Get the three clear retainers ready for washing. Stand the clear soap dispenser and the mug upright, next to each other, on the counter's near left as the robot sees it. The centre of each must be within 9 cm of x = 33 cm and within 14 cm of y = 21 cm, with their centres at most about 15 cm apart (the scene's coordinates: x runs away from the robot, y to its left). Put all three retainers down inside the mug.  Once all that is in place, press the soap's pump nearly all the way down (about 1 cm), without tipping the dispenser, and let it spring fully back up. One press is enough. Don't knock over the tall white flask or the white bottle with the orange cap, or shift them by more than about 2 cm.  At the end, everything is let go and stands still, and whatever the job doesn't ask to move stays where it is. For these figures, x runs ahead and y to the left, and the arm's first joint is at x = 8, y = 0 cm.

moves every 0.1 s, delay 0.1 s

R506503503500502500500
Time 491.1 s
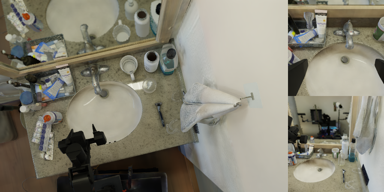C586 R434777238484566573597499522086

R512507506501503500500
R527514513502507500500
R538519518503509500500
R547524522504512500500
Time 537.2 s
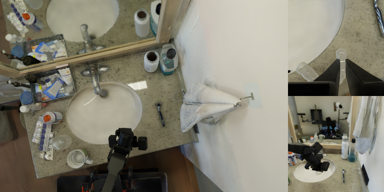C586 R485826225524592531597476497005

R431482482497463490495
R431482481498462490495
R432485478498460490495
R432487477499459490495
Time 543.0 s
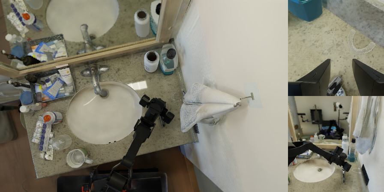C586 R527837271546568557580495441027

R534518520503505501500
R519515514
R511510509
R505505504
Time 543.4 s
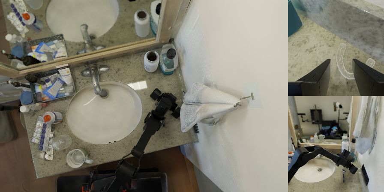C586 R539844277549567556576499435027

R502502502
R500500500
hold
hold
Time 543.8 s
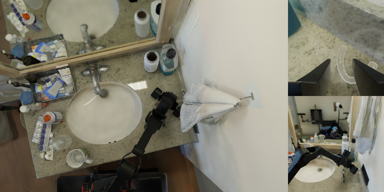C586 R540845278549567556576499435027

R501503501
R502504502
R504508504501501501500
R505508507
R505509507
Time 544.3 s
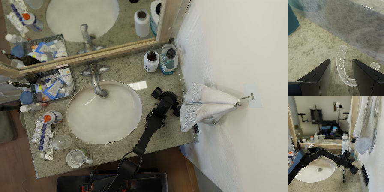C586 R541846279549567556576499435027

R505509506
R503506504
R501504502
R501500501500500500472
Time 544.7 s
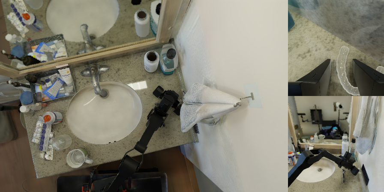C586 R542850281549567556575500434027

R501499501500500500472
R500499501500500499485
R499501500500500500495
R499501500500500500495
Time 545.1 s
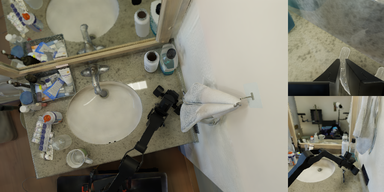C586 R543850282549566556575500434005

R499500500500500500495
R501496499
R500493499
R498484498
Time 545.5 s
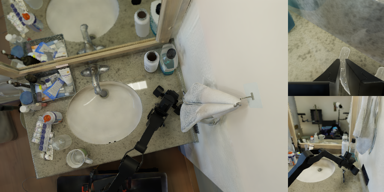C586 R542849281549567556575500434005

R497476496
R497478496
R497483497
R498493498
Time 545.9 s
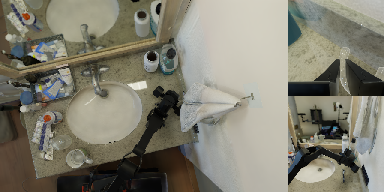C586 R542841280549566557575500434005

R499497499
hold
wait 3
R492498498499500501495
R484497495499499503495
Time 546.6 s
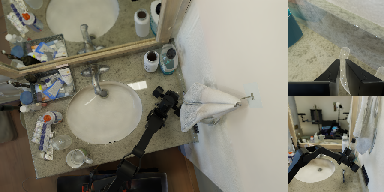C586 R541840280549567556576500434005

R465493489499496505495
R452490484498495507495
R441488479498494509495
R436486477498493510495
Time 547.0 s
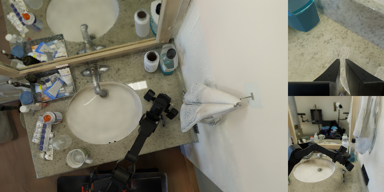C586 R526836275541571557578504438005

R435488473497493511495
R435488472496493510495
R436488470496492510495
R437487469495492510495
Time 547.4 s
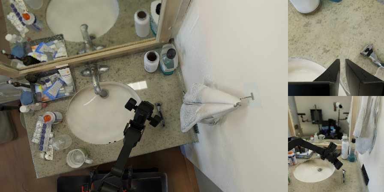C586 R504831266527578557582512444005

R438487468495491510495
R439487465495491510495
R440488463494490510495
R440487462494489510495
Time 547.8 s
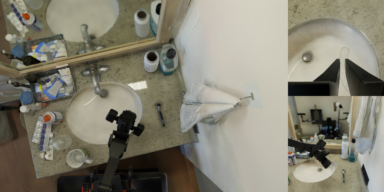C586 R476825251507584553587521455005

R441487461493488509495
R442486460493487509495
R444488457492487508495
R444489456491485508495
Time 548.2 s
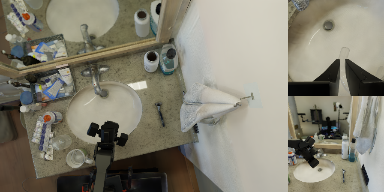C586 R452819235488589545590529468005

R445492454490483508495
R446493453490482507495
R446496452489481506495
R447498451488480506495
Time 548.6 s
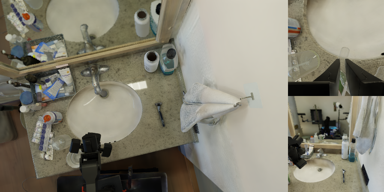C586 R430815217470591527593535485005

R452501453488481505495
R457502456489481503495
R470501470492487502495
R480501480495491502495
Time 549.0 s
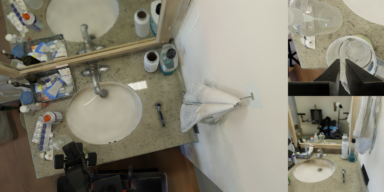C586 R412815199460592504592539503005

R491500492498497501495
R497500497
hold
hold
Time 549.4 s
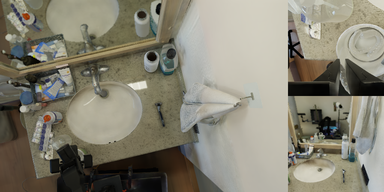C586 R408815196459591499591541507005

R500504501
R499508501
R499517502
R499524503
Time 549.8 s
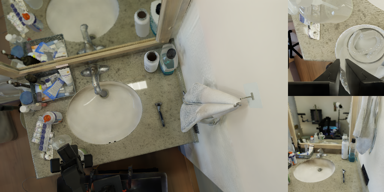C586 R408818196459591499591541507005

R499528502
R499527502
R499521501
R499515501
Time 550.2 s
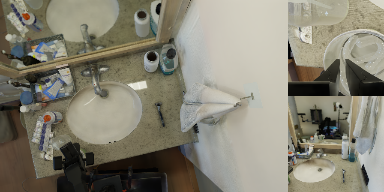C586 R408828197459591499591541507005

R500509501
R501506501
R501504500499500500514
R501502500499500499514
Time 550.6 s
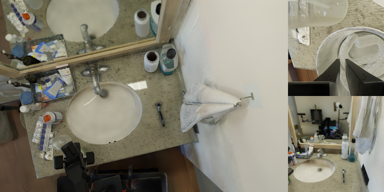C586 R407831197458591499591542506005

R501501500499500499513
hold
hold
hold
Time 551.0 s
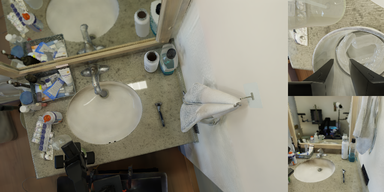C586 R408831197460591498591540506019

hold
R499495500
R500491499
R500476499501499500500
R500465500
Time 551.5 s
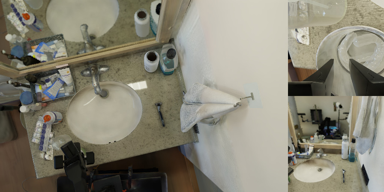C586 R408829197459591499591541506019

R495454505505491496493
R492451509509484491493
R484455519514475486493
R477461527516470483500
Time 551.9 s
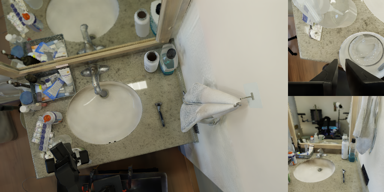C586 R406813199464593500592535520010

R472473533515469483492
R472483533513472484500
R479493525509481489500
R487498517506488493500
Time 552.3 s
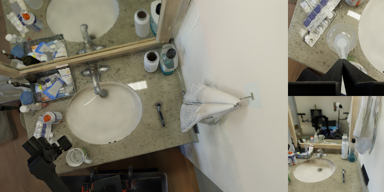C586 R395802211485598508580508560000

R495500508502495497500
R499499503
hold
hold
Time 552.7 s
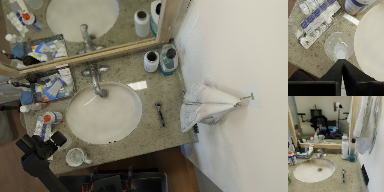C586 R392801215489599511572500569000

hold
R500503500
R499506500
R499512501
R499516501
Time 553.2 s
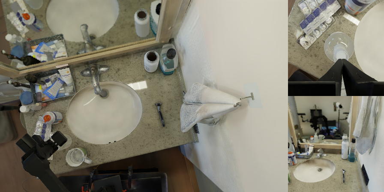C586 R392803215489599511572500569000

R499517501
R499515500
R500512500
R501511500
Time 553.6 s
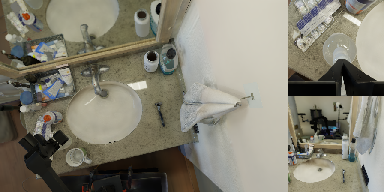C586 R391808216489599511572500569000

R501511500
R501511499
R501509499
R501507499
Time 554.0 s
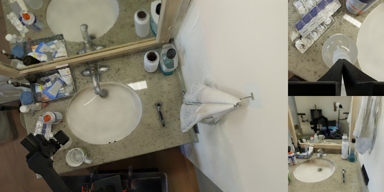C586 R391811216488599512572500569000

R501506498
R501506499
R501506499
R501505499
R501505499
R501505499
R501505499
R501506499
R501505499
R501503499
R501501499
R501496499
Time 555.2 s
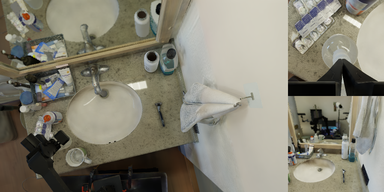C586 R391811216488598512572500569000

R501491499500500500500
R502484498500500500514
R505478496500500500505
R509475492502500501508
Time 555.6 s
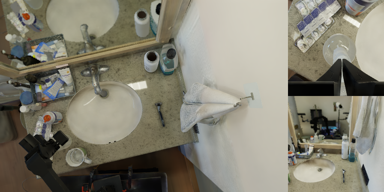C586 R391808216488598513572500569001

R512475489503500503500
R515482486505501505525
R517488485507501506516
R518492484508501507527
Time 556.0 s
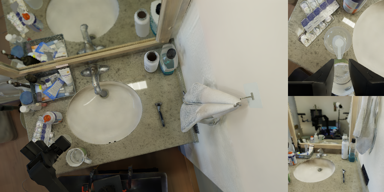C586 R397798211484597517573500568024

R518493484508501508516
R519493485508501508528
R518493485508501507516
R517494485508501506525
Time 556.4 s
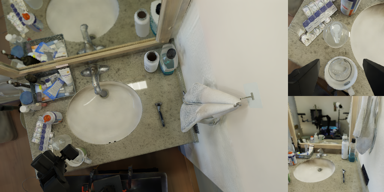C586 R404795205474592529574500567061

R516494486507501506513
R511496490505501505513
R507497494503501503500
R503499497
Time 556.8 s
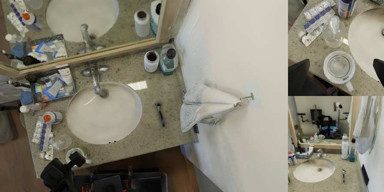C586 R410792200468587537575499567083

hold
hold
hold
hold
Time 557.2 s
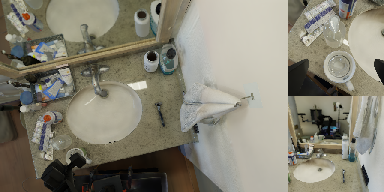C586 R410792199467587537575499566084

hold
hold
hold
hold
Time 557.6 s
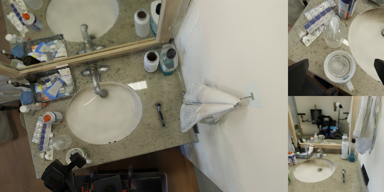C586 R410792199467587538575499566084

hold
hold
hold
hold
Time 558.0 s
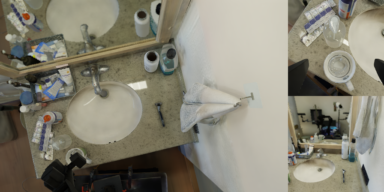C586 R410792199467587538575499566084

hold
hold
hold
hold
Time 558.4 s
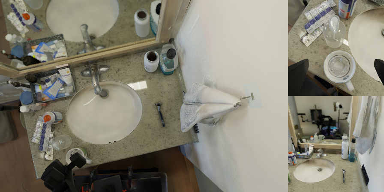C586 R410792199467587538575499566084

done
